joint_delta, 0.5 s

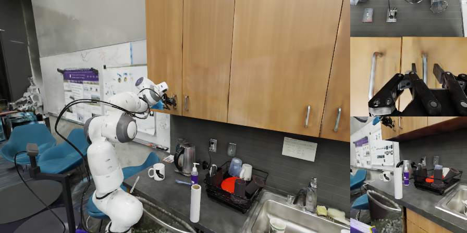R joints -17 -12 17 -101 -31 143 39, 669 -39 592, 79 -36 -51, 40 92 -2, 41. Camera -590 -442 794, 93 29 -22, 29 -96 0

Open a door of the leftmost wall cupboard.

R497520503518489504517460
